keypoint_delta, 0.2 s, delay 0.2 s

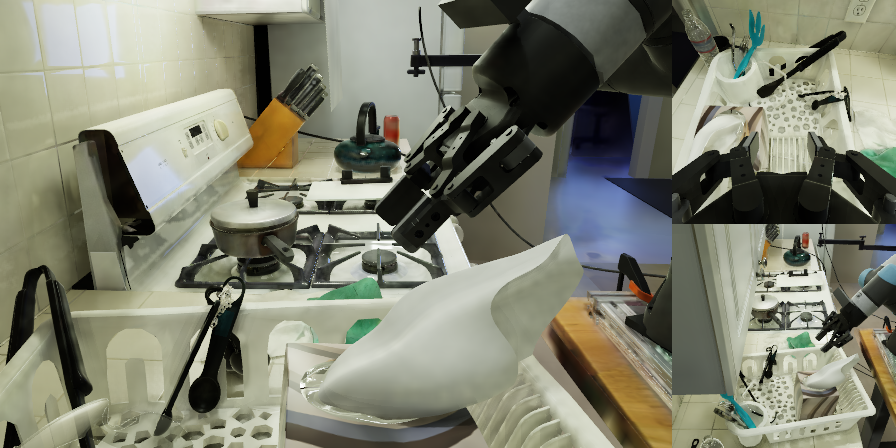R 51 119 381, -66 74 -8, -12 0 99, 52. Camera 365, 0 31 95, 100 0 0

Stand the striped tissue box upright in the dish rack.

done
